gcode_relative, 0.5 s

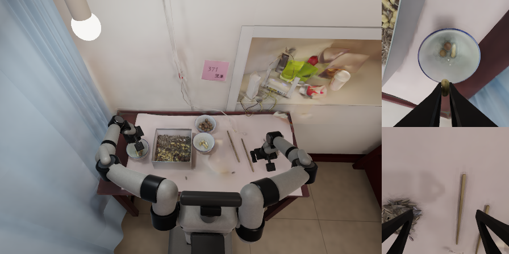R 390 -332 84, 0 -1 -100, -21 98 -1, 89. L 457 392 155, 7 4 -100, -51 86 0, 11. Camera -195 47 1300, 55 2 -83, 3 -100 -1

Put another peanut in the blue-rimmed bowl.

T2 G91 G1 X-1.6 Y2.6 Z0.3 A-0.1 B0.4 C-0.5 S8.9
